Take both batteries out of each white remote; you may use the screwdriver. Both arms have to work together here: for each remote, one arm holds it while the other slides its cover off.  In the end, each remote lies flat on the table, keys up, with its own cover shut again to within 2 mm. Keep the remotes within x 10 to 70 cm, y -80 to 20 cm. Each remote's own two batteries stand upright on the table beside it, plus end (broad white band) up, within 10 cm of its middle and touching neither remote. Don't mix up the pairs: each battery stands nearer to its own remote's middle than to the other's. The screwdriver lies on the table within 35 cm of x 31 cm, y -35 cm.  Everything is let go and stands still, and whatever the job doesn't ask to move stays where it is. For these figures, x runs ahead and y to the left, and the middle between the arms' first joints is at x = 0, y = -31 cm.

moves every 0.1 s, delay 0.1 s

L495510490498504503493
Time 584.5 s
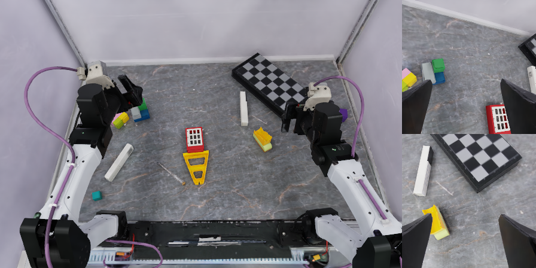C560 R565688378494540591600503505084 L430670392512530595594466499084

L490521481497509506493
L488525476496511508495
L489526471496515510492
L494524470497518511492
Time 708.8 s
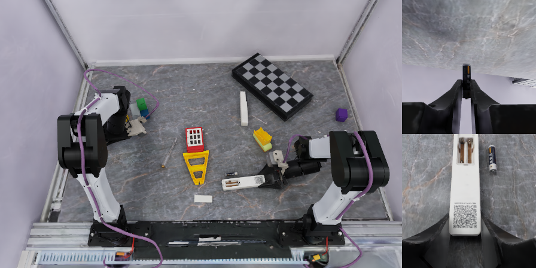C560 R534733336407535490490501599036 L397726372463592486537501407009

R502503500 L487510497496503507492
R501503500 L487508497496503507492
R502502500 L487506496496503507492
R502503500 L487506495495503507492
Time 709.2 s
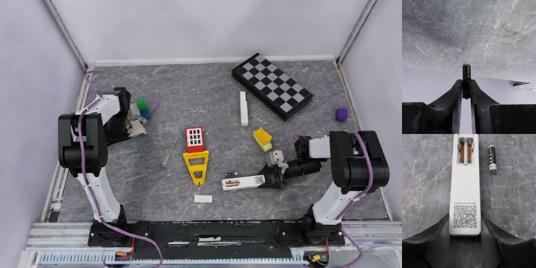C560 R534733336407535490490501599036 L397728372463592487537502407009

R502503500 L487505495495503507492
R502502500 L487504495495503507492
R502503500 L488504496495503507492
R502503500 L491502497497502505492
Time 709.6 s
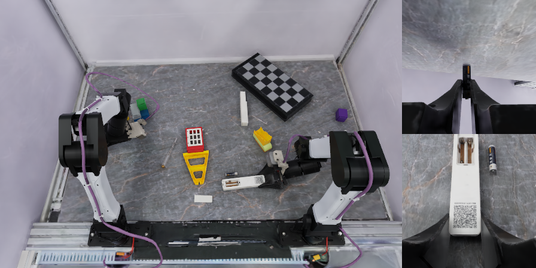C560 R534733336407535490490501599036 L395729372461591485536501407009

R501503500 L495500500499501503492
R501502500 L497498500
R502502500
R502503500
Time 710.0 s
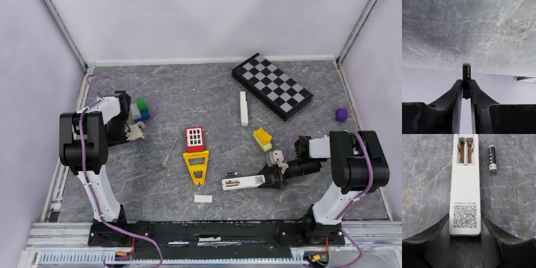C560 R534733336407535490490501599036 L393729371457589484535500406009

R502502500
R502503500
R502503500 L502502501499500500492
R502502500 L502505501
R501502500 L501508501498500500492
R501503500 L501510501497500500492
R502503500 L501510502497500500492
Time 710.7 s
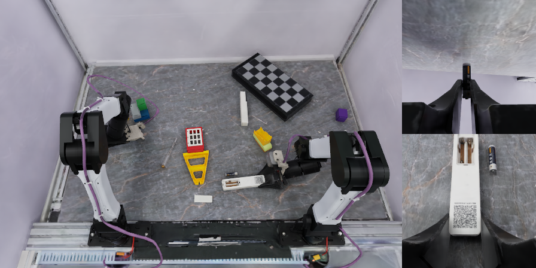C560 R534733336407535490490501599036 L393730371457589483535498406009

R502503500 L501507503
R502502500 L501503504
R502503500 L502500505
R502503500 L502501505
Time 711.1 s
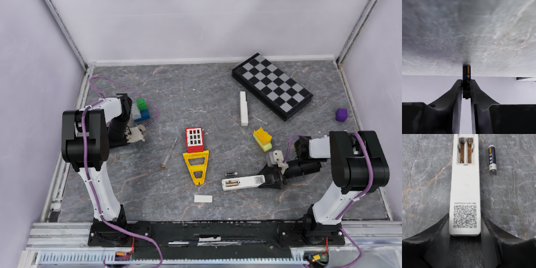C560 R534733336407535490490501599036 L393732370456588480535496406009

R502503500 L502501505
R501502500 L502501505
R502503500 L502501505
R502503500 L503501503
R502502500 L503501502
R501503500 L502501501
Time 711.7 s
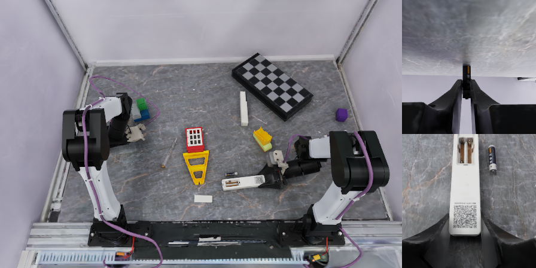C560 R534733336407535490490501599036 L393732371456588480534496406009

R502503500
R502503500
R502502500 L501502500
R502503500 L501503500499499499492
R502503500 L501503500
R502502500 L501503500
R501502500 L502503498
R501503500 L502503498
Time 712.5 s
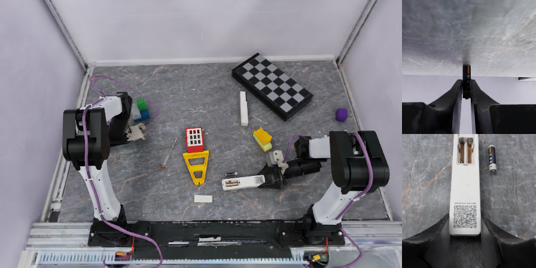C560 R534733336407535490490501599036 L393732372456588480534496406009

R502503500 L502503498
R502502500 L501503498
R502503500 L501503498
R502503500 L501503498
R502503500 L502501499499501499492
R502502500 L502500500
R501502500 L501500500498501499532
R502503500 L501500499498501499532
R502503500 L500499499499501500528
R502503500 L498494501
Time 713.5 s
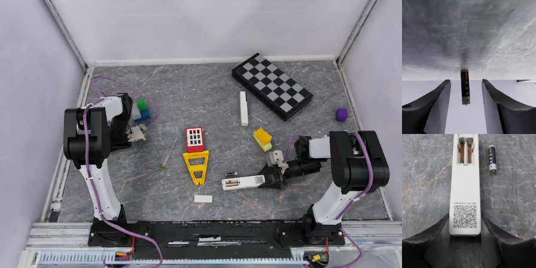C560 R534733336407535490490501599036 L394735371458588478535494407039

R501502500 L496491502501501503500
R501502500 L496491502
R502503500 L497492502
R502503500 L497486502503501502500
R502503500 L497480502505501502500
R502503500 L497462502505501502500
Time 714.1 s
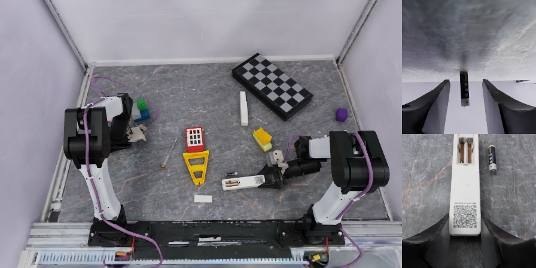C560 R534733336407535490490501599036 L394734371458588479535494407040

R502503500 L498446501504501501500
R502503500 L511451493502502496500
R502503500 L524463484502504491500
R502502500 L537478474500505487500
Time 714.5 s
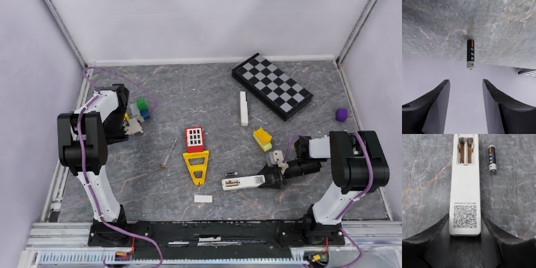C560 R534733336407535490490501599036 L394721373458590485535500406040

R502503500 L534490476498505488500
R501503500 L537495475497504486500
R501502500 L538497474498503485500
R502502500 L544495471499504482500
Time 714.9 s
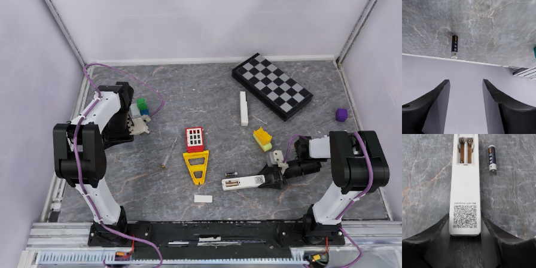C560 R534733336407535490490501599036 L403716369467594489529499404040

R502503500 L536495476499503485500
R502503500 L537495476500502484500
R502503500 L539498474499502484500
R502502500 L546499470499503482500
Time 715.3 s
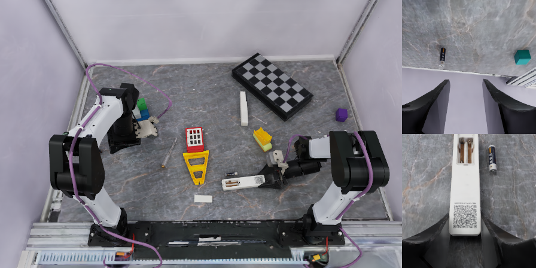C560 R534733336407535490490501599036 L414713363478597492524498403040

R502502500 L537499476499502485500
R501503500 L537500477499502484500
R502503500 L539503476498502483500
R502503500 L547504471498503481500
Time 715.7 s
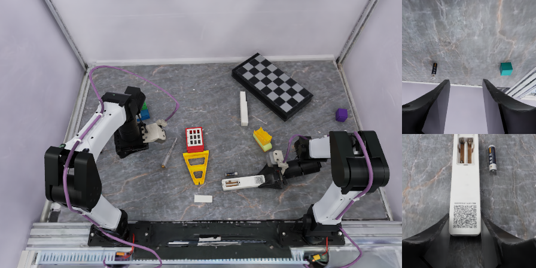C560 R534733336407535490490501599036 L424711358491599495520497402040

R502503500 L539503477499502484500
R502502500 L539503479500501483500
R502503500 L541505479500501482500
R502502500 L549507476500503480500
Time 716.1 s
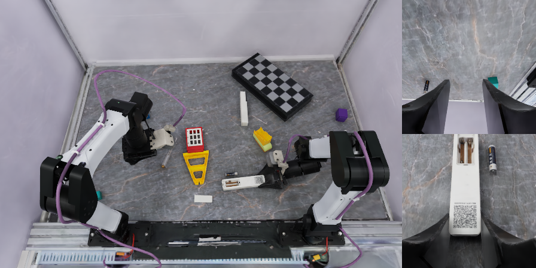C560 R534733336407535490490501599036 L434710351503600495515495401040

R501503500 L540506482501502483500
R501503499 L542506484501502482500
R502502500 L543508483501501482500
R502502500 L551509479501503480500
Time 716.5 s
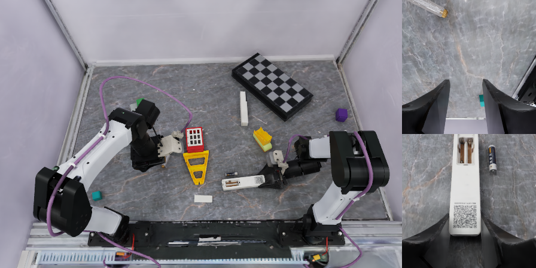C560 R534733336407535490490501599036 L444711346515599497510495401040

R502503500 L542507484501502482500
R502503500 L542507486501501481500
R502503500 L544509485501501480500
R502503500 L551512480501503479500
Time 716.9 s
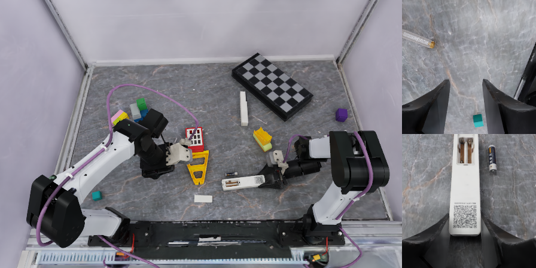C560 R534733336407535490490501600036 L454713340527596497506495400040

R501503499 L543508485501503482500
R502502500 L544508487501502481500
R502503500 L546509488501502480500
R502503500 L550513482501503479500
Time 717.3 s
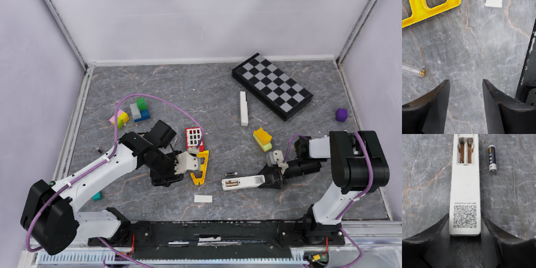C560 R534733336407535490490501600036 L464716334538592498502497400040

R501502500 L544508485501503481500
R502502500 L541505490501502481500
R502503500 L538502493501501482500
R502503500 L536503492501502484500
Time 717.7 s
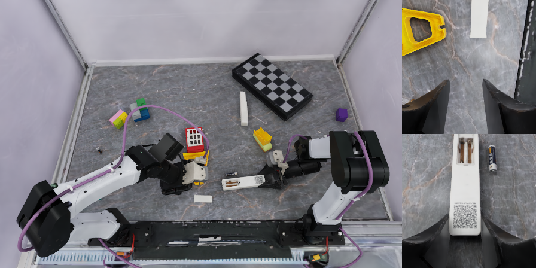C560 R534733336407535490490501600036 L473720329548587498498498400040

R502502500 L532502491500502485500
R502503500 L529500493500502486500
R502503500 L525500494500502487500
R501502500 L523499494500502488500
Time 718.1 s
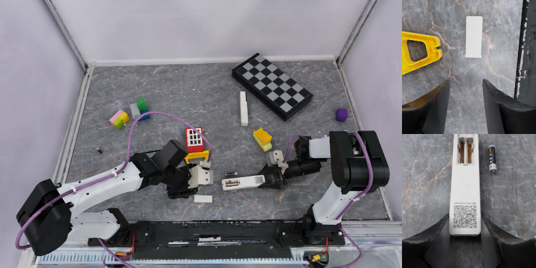C560 R534733336407535490490501600036 L479722327555584498498499400040

R501502500 L522499494500503489500
R502503500 L521499493500503490500
R502503500 L521499493500503490500
R502502500 L517500493499503491500
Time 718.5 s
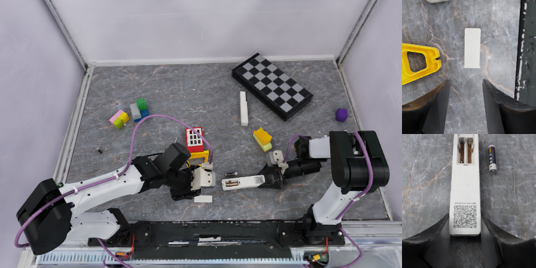C560 R534733336407535490490501600036 L483722326559581499497501400040

R502503500 L514499495499502492500
R502503500 L511499496499502493500
R502503500 L511499496498502494500
R502503500 L510499495498502494500
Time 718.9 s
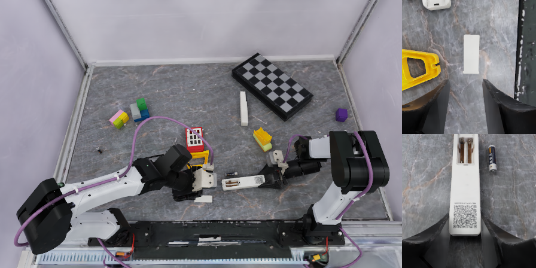C560 R534733336407535490490501600036 L484722326561580499497502400040

R502502500 L509499495498502494500
R502503500 L508499496499502495500
R501503500 L506499497499502497500
R501503500 L505498499
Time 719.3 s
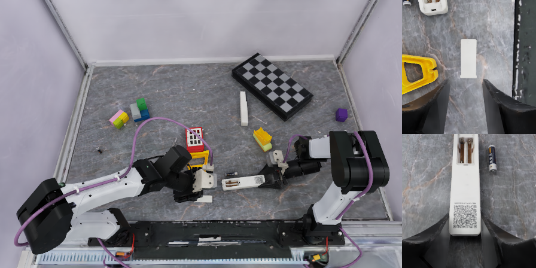C560 R534733336407535490490501600036 L486723325563577497496500400040

R502503500 L502499500
R502502500
R502502500
R502503500
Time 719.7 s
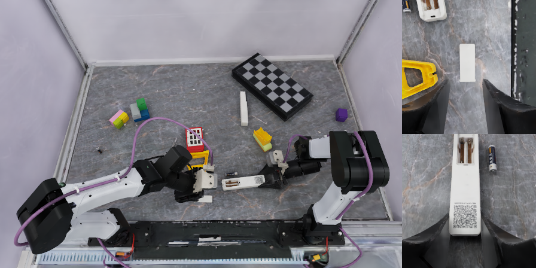C560 R534733336407535490490501600036 L487722325565576497495500400040

R502503500 L500509501
R502503500 L500517500
R501502500 L500516500
R502503500 L499518499501501500500
R502503500 L502515501
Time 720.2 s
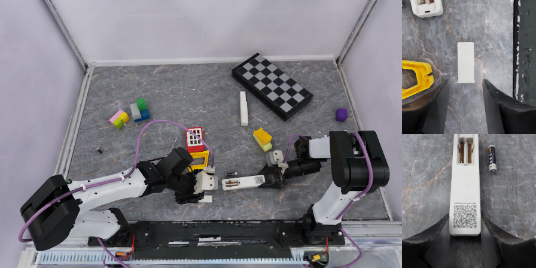C560 R534733336407535490490501600036 L486726324564577496494499400040

R502502500 L503515502
R501502500 L502511501
R502503500 L502508501
R502503500 L502507501
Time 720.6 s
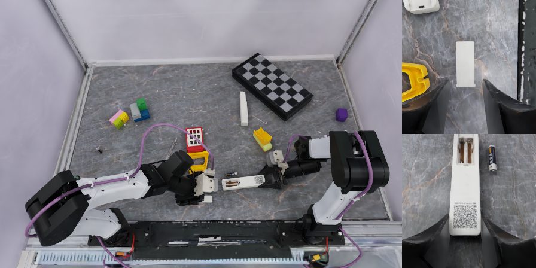C560 R534733336407535490490501600036 L487730324564577496494499400040

R502503500 L501510500
R502502500 L500511500500501500500
R502503500 L500511500
R502503500 L501508500
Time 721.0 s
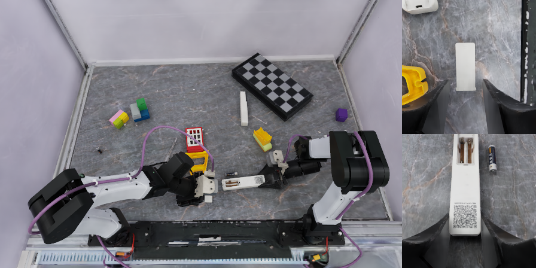C560 R534733336407535490490501600036 L487733324564577496494499400040

R501502500 L500506501
R501503499 L500503501
R502503500 L499502500
R502502500 L498502500
